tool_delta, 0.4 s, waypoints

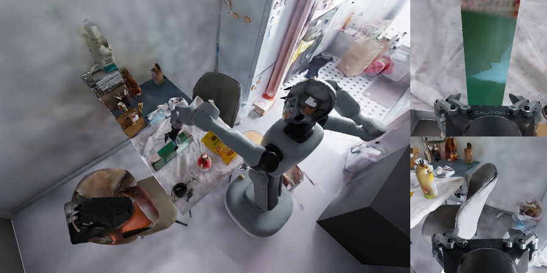R 585 982 1021, -73 57 38, 46 -1 89, 101. L -244 1117 630, -33 88 -33, 72 1 -69, 99. Camera 1201, 0 84 54, 100 0 0

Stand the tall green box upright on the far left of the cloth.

L503500463497510501502
